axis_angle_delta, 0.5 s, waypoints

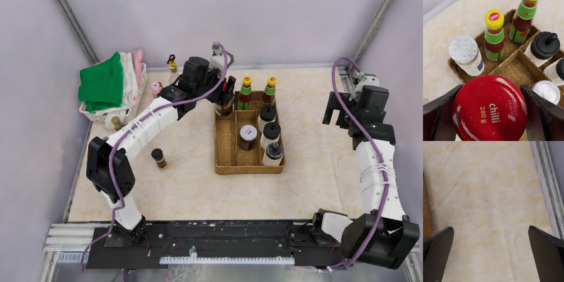R 328 -378 226, 79 -17 -59, -20 -98 0, 87. L 426 2 251, 67 -59 -46, -66 -75 0, 66. Camera -175 13 952, 50 4 -87, 1 -100 -4

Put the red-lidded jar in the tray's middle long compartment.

right position: 0.0 0.0 0.0; gripper: 8.8
left position: 1.4 -10.4 -3.5; rotation: 0.38 0.35 -0.86 18.1; gripper: 2.5
